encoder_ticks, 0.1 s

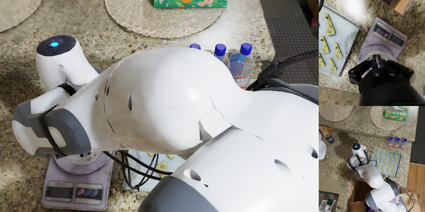R joints 16 17 2 -119 2 134 16, 547 176 47, -5 0 -100, -1 100 0, 13. Camera 90 180 812, 55 -24 -80, -37 -93 2
2226,2247,2066,696,2069,3571,2232,13

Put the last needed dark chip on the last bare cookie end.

2226,2247,2066,696,2069,3571,2232,0
